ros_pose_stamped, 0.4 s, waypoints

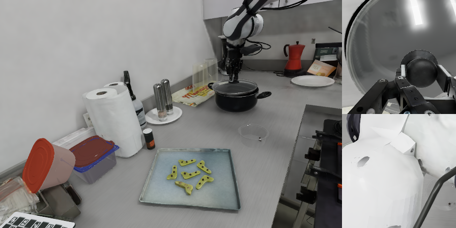R 607 -359 173, 1 0 -100, 19 98 1, 47. Camera 251 594 488, 60 -66 -45, -77 -62 -13
pose: {position: {x: 0.6072, y: -0.3587, z: 0.1734}, orientation: {x: 0.095, y: 0.995, z: 0.002, w: 0.003}}
gripper: {position: 0.0472}

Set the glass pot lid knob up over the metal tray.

pose: {position: {x: 0.5770, y: -0.1703, z: 0.1913}, orientation: {x: 0.101, y: 0.995, z: 0.000, w: -0.003}}
gripper: {position: 0.0062}
